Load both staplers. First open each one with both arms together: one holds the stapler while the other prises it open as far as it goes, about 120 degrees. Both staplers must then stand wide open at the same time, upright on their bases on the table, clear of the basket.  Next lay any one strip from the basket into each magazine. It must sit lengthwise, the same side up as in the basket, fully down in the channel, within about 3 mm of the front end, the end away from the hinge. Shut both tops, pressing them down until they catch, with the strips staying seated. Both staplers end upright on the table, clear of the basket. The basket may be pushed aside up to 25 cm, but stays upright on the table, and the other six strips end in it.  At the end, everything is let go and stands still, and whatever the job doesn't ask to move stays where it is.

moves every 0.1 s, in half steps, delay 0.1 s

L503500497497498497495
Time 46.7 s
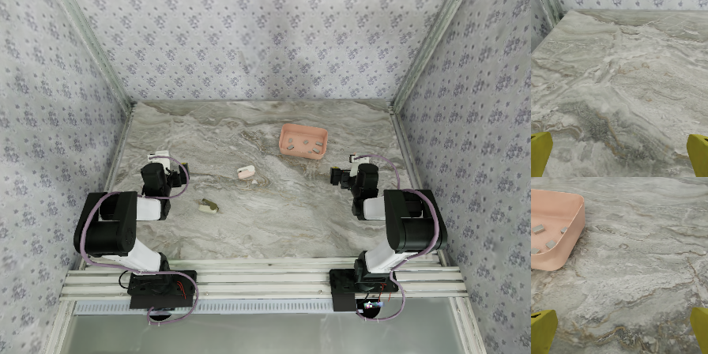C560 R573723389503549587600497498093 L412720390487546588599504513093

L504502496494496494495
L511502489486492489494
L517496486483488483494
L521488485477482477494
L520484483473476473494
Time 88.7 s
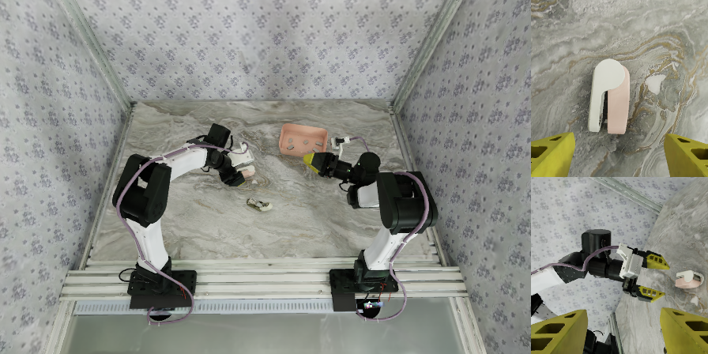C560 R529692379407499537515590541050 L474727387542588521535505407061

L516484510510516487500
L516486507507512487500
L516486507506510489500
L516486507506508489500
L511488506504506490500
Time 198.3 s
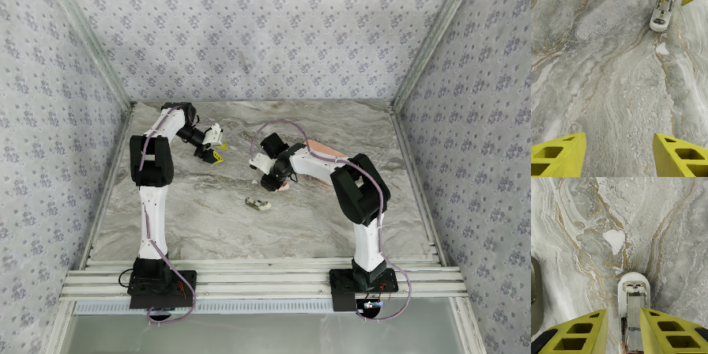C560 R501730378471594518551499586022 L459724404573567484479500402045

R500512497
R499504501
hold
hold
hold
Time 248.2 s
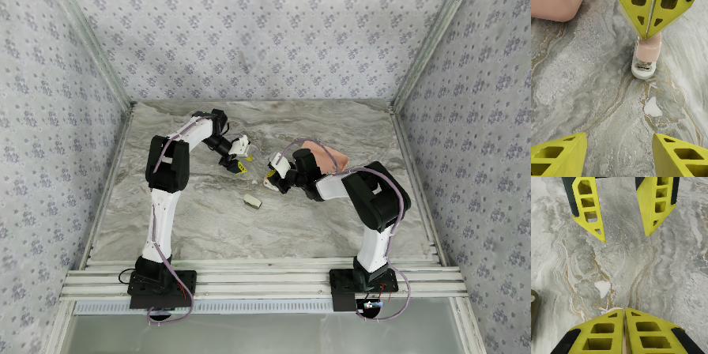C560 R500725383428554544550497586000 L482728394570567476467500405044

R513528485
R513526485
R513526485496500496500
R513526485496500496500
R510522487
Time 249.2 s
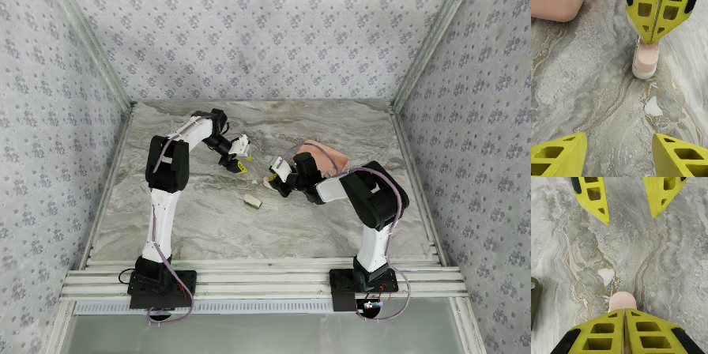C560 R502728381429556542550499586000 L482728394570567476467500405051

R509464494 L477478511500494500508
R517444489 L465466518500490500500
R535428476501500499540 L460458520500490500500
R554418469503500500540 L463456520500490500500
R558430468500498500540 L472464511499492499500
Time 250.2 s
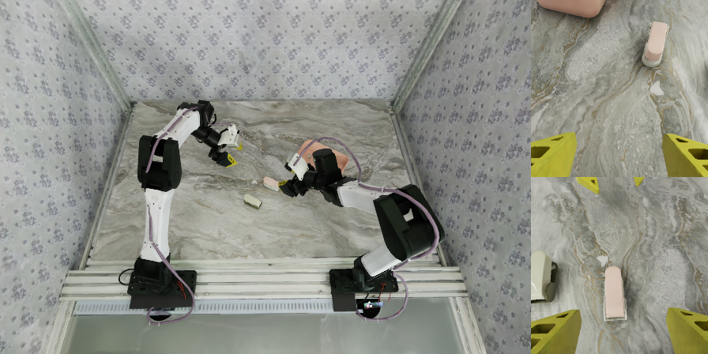C560 R515715375431557546554497584060 L473720399571567481475499403059

R517472472497490503500 L494492500
R509476477500492503500 L494496500
R507478476500492503500 L496498499
R507476476500492503500
R511472477499492504500
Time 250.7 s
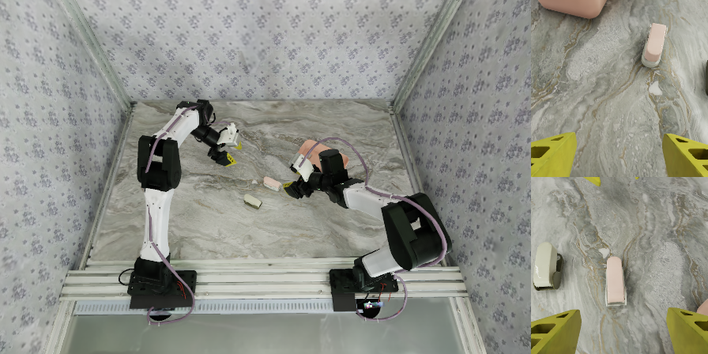C560 R518714373432558544553497585060 L473719399571567481476499403059

R511470480501492504500
R509472480500492506500
R503476480500492506500
R499478482499494504500
R497480483500494503500
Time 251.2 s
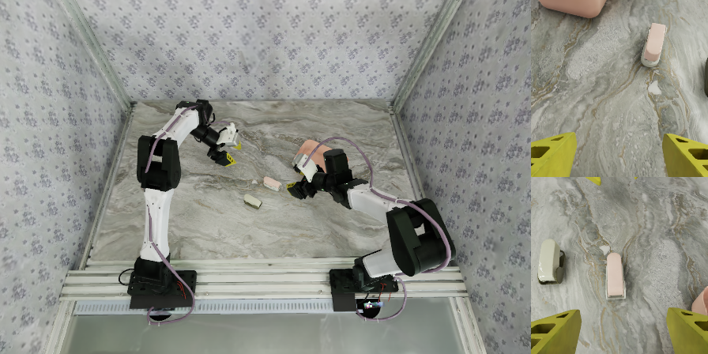C560 R520712372431558544552497585060 L473719399571567481476498403059

R497480486501494504500
R497478486501494504500
R496478487501494504500
R496480490501494504500
R496490493
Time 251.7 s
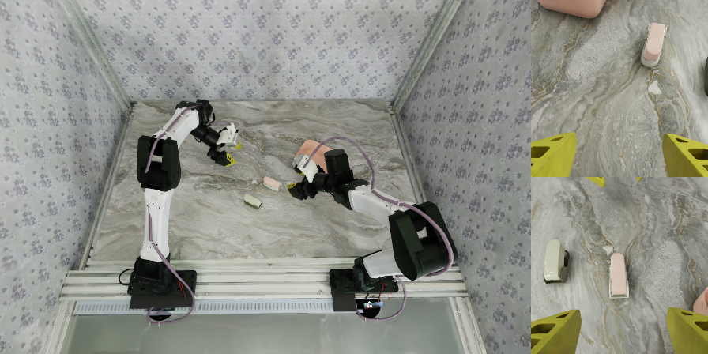C560 R520710371430556544551497586060 L473719399571567481475499403059

R499496496
hold
R500496503
R501496504
R501496504
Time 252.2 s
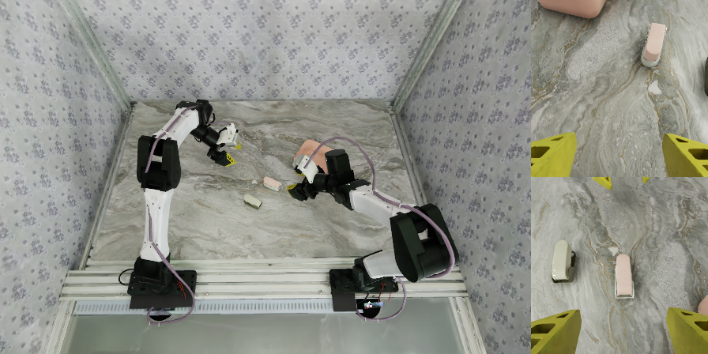C560 R520710370429557542550499587060 L473719399571567481475499403059

R501496504
R499496504
R497496503
R497496503
R499496504
R499496504
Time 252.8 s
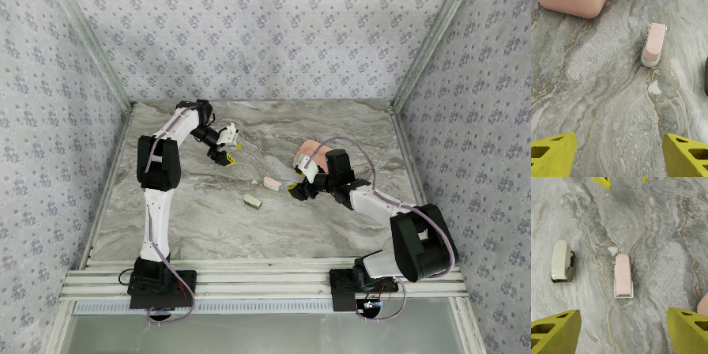C560 R520710370429557542550499587060 L473719399571567481475499403059

R499496504
R497496503
R499496504
R500496503
R500496503
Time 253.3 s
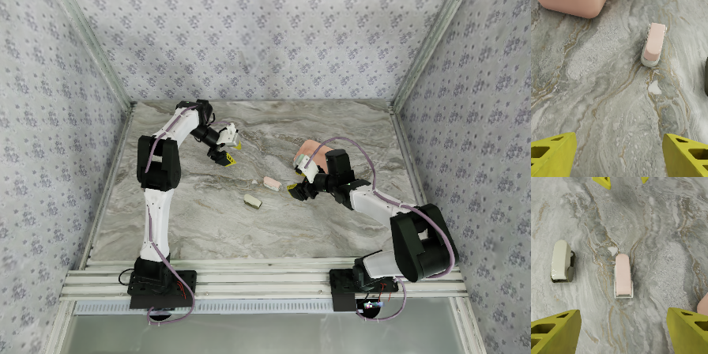C560 R520710370429557542550499587060 L473719399571567481475499403059

R500496503
R499496501
hold
hold
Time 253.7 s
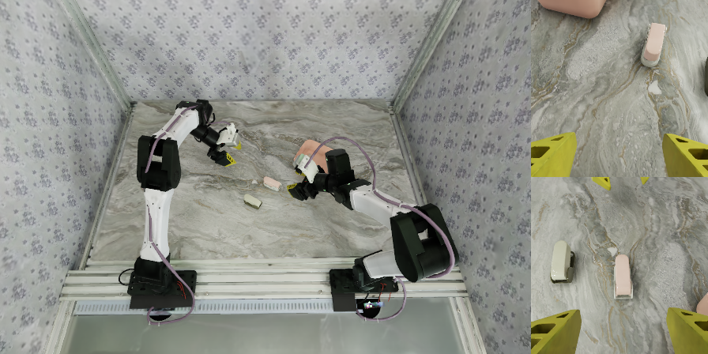C560 R520710370429556542550498587060 L473719399571567481475499403059

done
